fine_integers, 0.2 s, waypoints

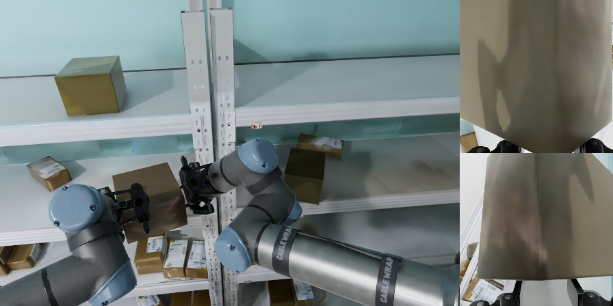R 429 151 145, 34 64 -69, 69 33 65, 48. L 347 309 143, 63 18 -75, -68 -33 -65, 47. Camera -181 -5 696, 83 4 -55, 3 -100 -2
42941,15059,14538,13287,25495,12407,4780,34697,30929,14252,-21082,13916,-6203,4701

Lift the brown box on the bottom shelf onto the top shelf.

41373,13644,15136,13101,25788,12521,4750,33163,28802,15049,-21200,13741,-6235,4634
